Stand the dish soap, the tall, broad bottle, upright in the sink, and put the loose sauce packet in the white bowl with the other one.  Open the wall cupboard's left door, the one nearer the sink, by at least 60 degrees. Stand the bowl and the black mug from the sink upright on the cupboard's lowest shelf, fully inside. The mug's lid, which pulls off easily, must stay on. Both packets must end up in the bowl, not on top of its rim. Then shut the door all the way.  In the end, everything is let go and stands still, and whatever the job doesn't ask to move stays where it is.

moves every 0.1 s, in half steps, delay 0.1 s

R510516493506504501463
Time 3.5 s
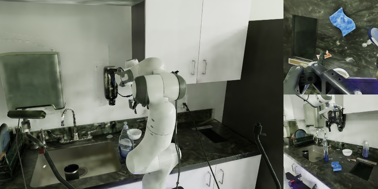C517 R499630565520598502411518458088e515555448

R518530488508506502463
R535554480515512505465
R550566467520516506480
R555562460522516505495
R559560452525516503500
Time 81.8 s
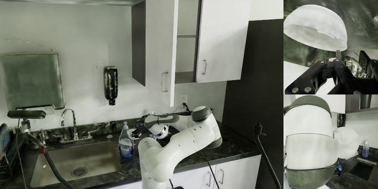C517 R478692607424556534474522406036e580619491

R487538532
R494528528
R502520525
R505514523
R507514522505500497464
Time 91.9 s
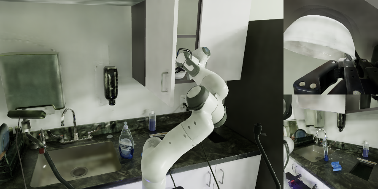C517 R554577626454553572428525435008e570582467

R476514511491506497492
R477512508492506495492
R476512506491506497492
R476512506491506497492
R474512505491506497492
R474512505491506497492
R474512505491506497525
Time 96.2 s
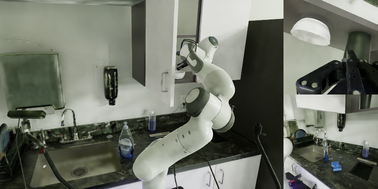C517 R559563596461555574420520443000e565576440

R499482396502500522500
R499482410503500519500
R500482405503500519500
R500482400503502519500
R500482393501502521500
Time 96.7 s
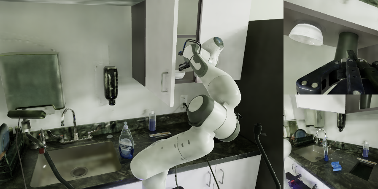C517 R560561582460553575417514446000e565580427

R500482407502500518500
R502482403503500519500
R501482399503502519500
R501480392504502521500
R501482406504502517500
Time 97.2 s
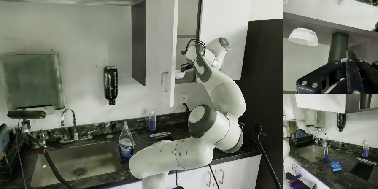C517 R560559566459551576414508449000e563585414

R501482402504502517500
R501482399503502519500
R503482391503504519500
R504484407504502517500
R505482401504502517500
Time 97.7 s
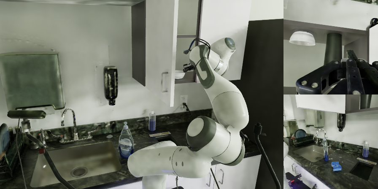C517 R561557551460549578412503453000e559591403

R503482398505502518500
R505482390503504519500
R504484407505502518500
R505484401505504518500
R503484398505504518500
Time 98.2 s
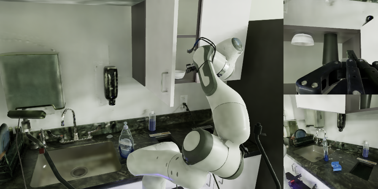C517 R562556538460546579410498456000e555597395

R504484388503504519500
R505486404504502517500
R501484402504504517500
R497484400503506515500e468552454
R494482392503508515500e457550452
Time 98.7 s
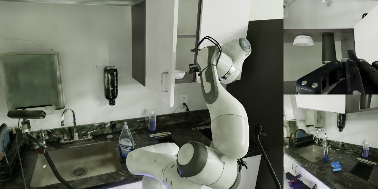C517 R562553523460544580409492459000e549603387

R497486407503508512500
R491484406502512511500
R482484402500514512500
R473480396500516512500
R480484410502512511500e448538467
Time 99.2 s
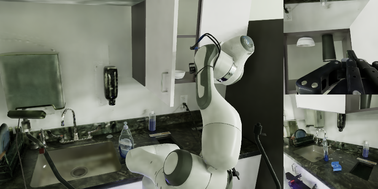C517 R558550507466545583406487468000e537606380

R473482410501514509500e436534468
R467482409500518507500
R460478405499522506500
R466480417500518504500
R460480416500520504500e429528479
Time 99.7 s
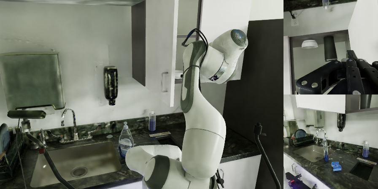C517 R552547496475547584403486479000e524607376

R455478415499522503500e424526485
R451476413499524503500
R440470418497530499500
R432466420496534498500
R426466441495536496500
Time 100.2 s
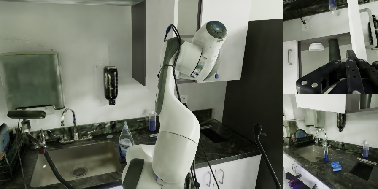C517 R540544487491553585401488497000e506608375

R425468458497538495500e403506513
R431474485498538494500e404502517
R435478506498538494500
R455482508500530496500
R464482518502528496500
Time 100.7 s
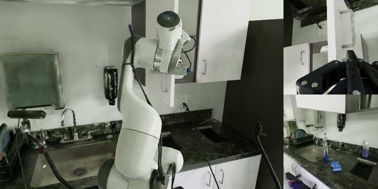C517 R524543488514558580402496521000e489607379

R473476520505522497500
R474474519506518498500
R475472514508516497500
R478470507509514499500
R487470494509510499500
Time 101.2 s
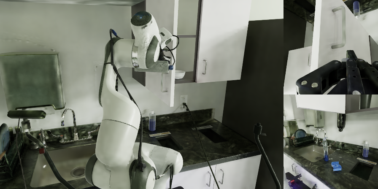C517 R519544495526559576405500532000e480605383

R488470489510508501500
R490468488510506501500
R487468487512506500500
R486468490511506498500
R485468491509506499500
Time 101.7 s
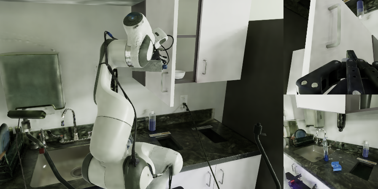C517 R517544499531560574407501538000e477604385

R485468491509506499500
R489466486510506501500
R492464481512504500500
R495462477512502500500e513504491
R495462474512500500500e517506489
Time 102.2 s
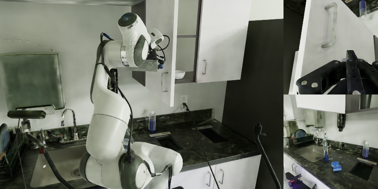C517 R515545501534560573409502541000e475603387

R494464473513498501500
R494464473510498501500
R496468472510498501500
R498476475507498500500
R500488481
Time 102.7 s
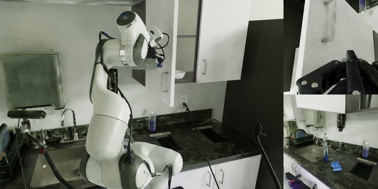C517 R515541500534557575409500541000e475603386

R503500486
R503506491
R503508493
R502510496
R502508496
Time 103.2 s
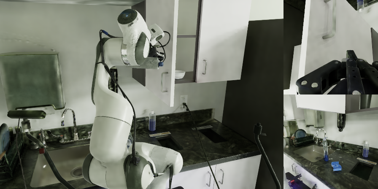C517 R515539498532556576408499539000e478603385

R502508499
R500506500
R501506502
R501506502
R501504502
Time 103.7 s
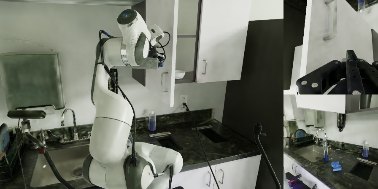C517 R515540497533556576408500540000e478604385

hold
hold
hold
hold
hold
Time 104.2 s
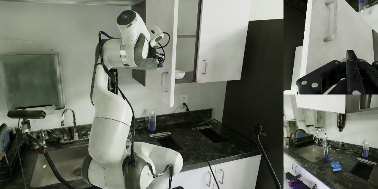C517 R515540497533556575409500540000e477604385

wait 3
R517498508
R536498515
R559498521
R577498524
R593496530
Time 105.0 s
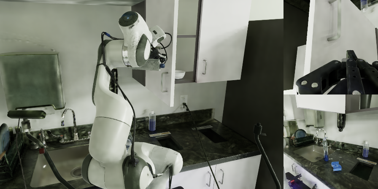C517 R519541498534556576409499542000e477604385

R599494536497494499500
R579492534496492500500
R581492540494492499500
R584492545494492499500
R589492549496492498500
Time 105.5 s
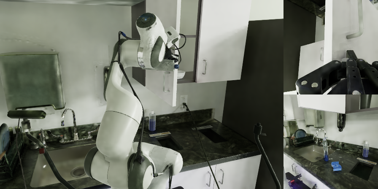C517 R533541501534555576409498541000e480600385

R596492557496490498500e559436514
R600492562496490498500e566432517
R593492563494488499500
R591492570494488499500
R591492574494488499500
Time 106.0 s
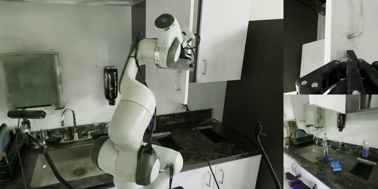C517 R550541509532555577408498539000e486593388

R587490575494490499500
R585488580494490499500
R583486584494490499500
R582484585494492499500
R580484591493492497500
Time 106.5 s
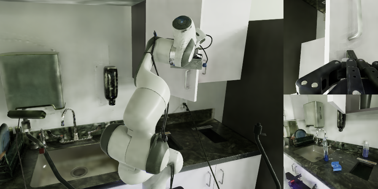C517 R562542518530555578407498537000e492585391

R579484596493492497500
R576484596493492497500
R574484602493490497500
R571484606496490498500
R567484607496490498500
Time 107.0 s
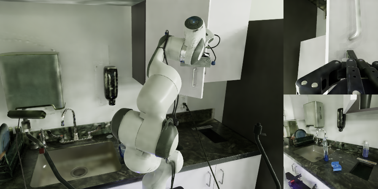C517 R575542532527555579406498534000e501575399

R563484612496492498500
R558484615496492498500
R553482616496492498500
R549482620496490498500
R546484625497490499500
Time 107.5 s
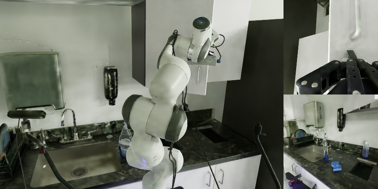C517 R584542545527556579406499533000e508568408

R540484624497488499500
R534484630497488499500
R529484634497490499500
R524484630499490498500
R521484632499490498500
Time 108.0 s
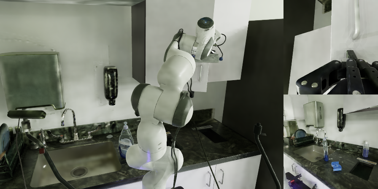C517 R590542560525556579405499530000e515561421

R517484632499490498500
R511484631499490498500
R508484630499490498500
R504484631499490498500
R499486631499490498500
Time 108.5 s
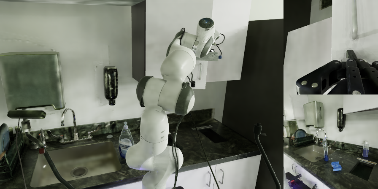C517 R593542576522557579404499528000e519557435

R495486632500490496500
R489488631500490496500
R487488623500490496500
R484488615500492496500
R482488605500492496500
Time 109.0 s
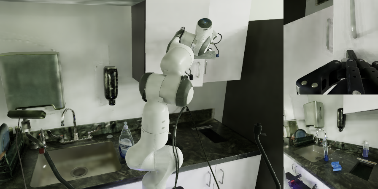C517 R594542591520557580403498526000e521556449

R479488597500492496500
R478490591500490496500
R476492585498490497500
R476494573498490497500
R474496567498492497500
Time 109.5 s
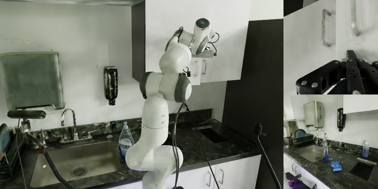C517 R594541601520556580403499525000e522556458

R472498563496492498500
R470498557497490499500
R470498557497490499500
R469498558497490499500
R469500556496492498500
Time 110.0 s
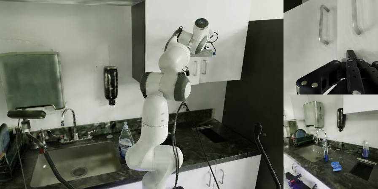C517 R594540604520556581403499525000e522556462

R469500558496492498500
R468502561496490498500
R469502558497492499500
R470502553497492499500
R471502547497492499500
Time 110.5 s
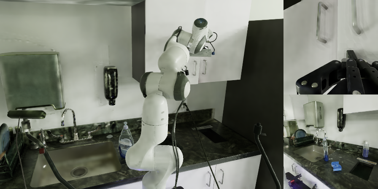C517 R593540607520556581403499525000e522557464

R472502545497492499500
R471502543497492499500
R472502542497492499500
R474500541498492497500
R482498531498494497500
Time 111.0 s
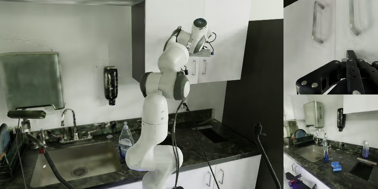C517 R591541610518557580403499523000e522557466

R490494518
R495494510
R501494490
R507494470
R515494443504500500540
